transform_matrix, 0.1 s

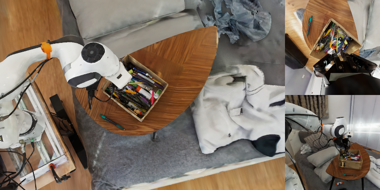R 521 -102 158, 19 -13 -97, 49 87 -2, 16. Camera 455 -373 1290, 8 16 -98, 88 -48 0
matrix: -0.852 0.487 0.192 0.521 0.470 0.873 -0.129 -0.102 -0.230 -0.019 -0.973 0.158; gripper: 0.016

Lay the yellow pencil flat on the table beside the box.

matrix: -0.823 0.525 0.216 0.557 0.507 0.851 -0.135 -0.115 -0.255 -0.002 -0.967 0.124
